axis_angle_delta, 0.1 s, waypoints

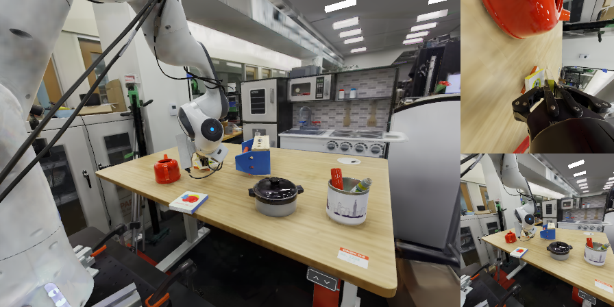R 617 186 72, 53 70 -47, 29 37 88, 14. Camera -24 -431 331, 79 55 -28, 55 -83 -8

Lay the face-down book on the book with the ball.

rotation: 0.73 -0.46 -0.50 0.3; gripper: 5.4
